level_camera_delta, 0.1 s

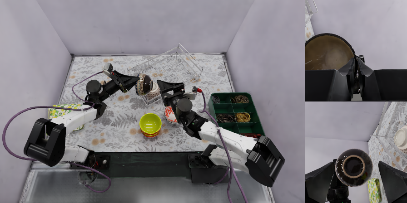R 37 631 427, -27 4 96, 17 99 0, 85. L -79 592 449, 80 -15 58, -9 -99 -14, 6. Camera 888, -1 88 48, 100 1 0

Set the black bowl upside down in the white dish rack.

R494496501500499500501 L500501500500500500494
